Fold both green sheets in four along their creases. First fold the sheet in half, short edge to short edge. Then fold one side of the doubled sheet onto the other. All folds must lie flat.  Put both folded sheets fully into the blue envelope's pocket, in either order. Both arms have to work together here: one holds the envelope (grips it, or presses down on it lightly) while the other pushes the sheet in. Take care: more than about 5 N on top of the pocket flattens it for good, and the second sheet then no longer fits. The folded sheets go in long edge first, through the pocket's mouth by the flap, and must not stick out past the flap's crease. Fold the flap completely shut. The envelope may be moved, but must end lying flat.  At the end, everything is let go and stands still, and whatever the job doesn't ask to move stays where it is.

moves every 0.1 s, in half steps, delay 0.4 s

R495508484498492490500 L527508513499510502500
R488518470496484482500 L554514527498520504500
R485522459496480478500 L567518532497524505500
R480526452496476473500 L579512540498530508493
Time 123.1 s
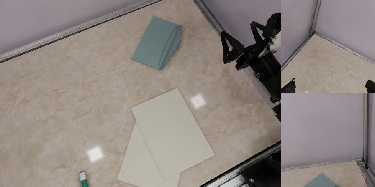C569 R565618344458500591590514541095 L380624254444537574565464567096

R477534448494474468500 L577504543500530509493
R477540453492474467500 L571500542502528510495
R474542449493472465500 L573502546504528511500
R473542446493470465500 L574506544504530511500
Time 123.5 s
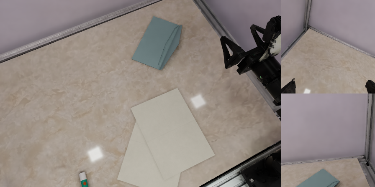C569 R565619341454503589589510545095 L387628257451540578571466562095

R474540449492472467500 L571502542504528511500
R473536446495470466500 L574500544504528511493
R473534446495470466500 L578498546506530510493
R476526450496472469500 L573498546506530510495
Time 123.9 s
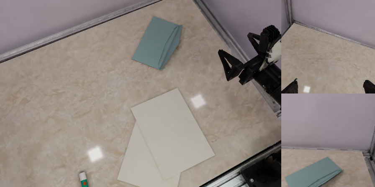C569 R563622334447512584584500554095 L399631262463541583580469552089

R477518448497470470495 L575498547506530510500
R477512448497470470495 L577496548506530510500
R478502451500472473500 L576494545507530508500
R477500448500470473500 L579488549508530506493
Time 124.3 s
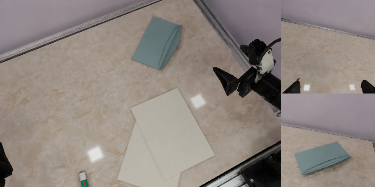C569 R560629327439524576576491564095 L411635268474543587588472540083

R477502448501470471500 L581480552510532507493
R480502452500472473500 L578474555513530506495
R480502450500472473500 L584468560514532507500
R482504451500474473500 L584464560515532505500
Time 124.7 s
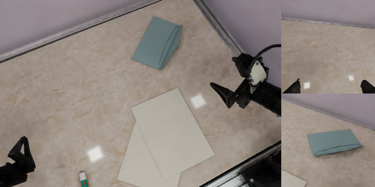C569 R557635320435537566566484574091 L423641272486546587593476528081

R485504454502476474500 L582462559515532505500
R484504456501476471500 L585466558515534505493
R488506458501476471500 L587468558513534505493
R488506462500478473500 L584470556513532505495
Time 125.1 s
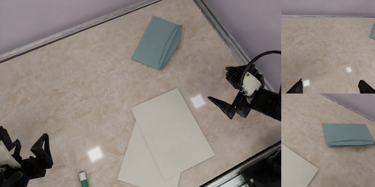C569 R554637312432546556552478582091 L434646277498550587597479515076

R488508461500478473500 L589470558514534503500
R488508458501476471500 L592472558514534503500
R486504461502478474500 L587472555514532503500
R487504460502478474495 L591472555513534502493
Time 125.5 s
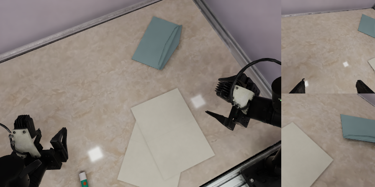C569 R551641304431557546538474589091 L445648283510551585598481500069

R488506461500478473495 L593474556512536504493
R489504463502478474500 L588472556513534502495
R488504462500478473500 L593480551510534503500
R486506461500478473500 L594488545507536504500
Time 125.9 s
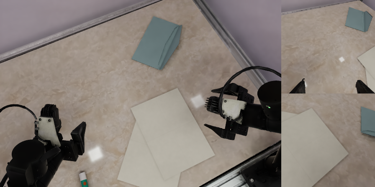C569 R549645297435567535522472593090 L457651289521553582597482486068

R488504462501478476500 L590488543504534504500
R486504461501478476500 L593494542504536504493
R488506461501478476500 L592496540502536505493
R488502462500478478500 L588498538502534505495
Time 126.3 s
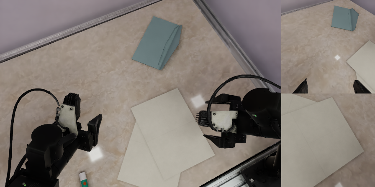C569 R547649290441577526507473596086 L468652296533552579595484472062

R486502461500478478500 L591502537500536504500
R484504461499476475500 L592502535500538504500
R484504461499478475500 L588502533500536504500
R485506459499476475495 L590504530500536504493
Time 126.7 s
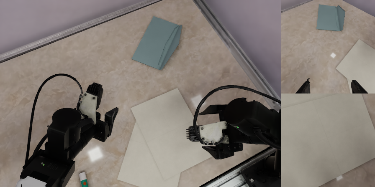C569 R545653283451585518492475597086 L480654302543553573590485458056

R488508458499476475495 L594508527499538506493
R488506461498478477500 L589506527500536504500
R488508458497476474500 L591508528497538505500
R488508458497476474500 L587510524497538505500
